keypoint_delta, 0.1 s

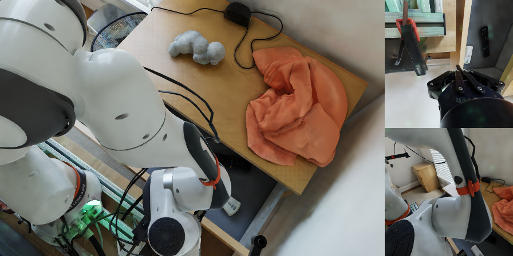R 2 928 20, 14 99 8, 59 -15 79, 0. Camera 938, 0 94 33, 100 0 0

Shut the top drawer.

R500524500502499503497501496
